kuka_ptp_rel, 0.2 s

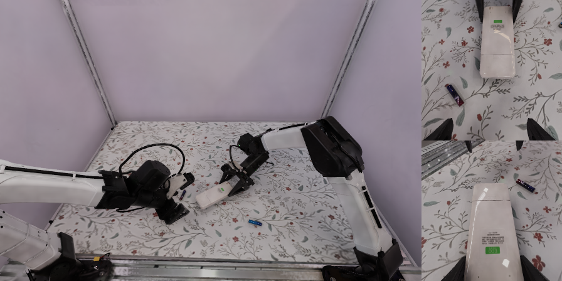R joints 33 135 93 -46 -57 -88, 285 -40 32, -44 71 -55, 85 53 1, 54. L joints -55 80 37 -8 -1 0, 195 117 72, 37 -51 -78, -83 -56 -3, 79. Camera -175 -5 653, 76 3 -65, 3 -100 -2

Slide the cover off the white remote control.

R: PTP_REL {A1 0.01, A2 0.10, A3 -0.31, A4 0.60, A5 0.08, A6 0.24}
R: GRIP(30.4)
L: PTP_REL {A1 -0.25, A2 3.40, A3 0.50, A4 3.03, A5 -0.41, A6 -0.34}
L: GRIP(78.8)
